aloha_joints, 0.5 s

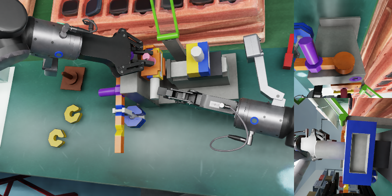R joints 38 62 -96 -99 122 12 46, 283 -32 143, 21 98 1, 5 0 -100, 34. L joints -77 51 92 -114 125 -37 27, 345 2 186, 7 -65 -76, 100 7 3, 15. Camera 149 -197 696, 21 34 -92, 8 -94 -34
[-1.345, 0.893, 1.612, -1.981, 2.185, -0.644, 0.478, 0.21, 0.669, 1.083, -1.683, -1.728, 2.131, 0.211, 0.808, 0.48]

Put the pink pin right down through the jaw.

[-1.342, 0.890, 1.614, -1.978, 2.187, -0.643, 0.476, 0.00, 0.660, 1.108, -1.689, -1.722, 2.119, 0.224, 0.833, 0.50]
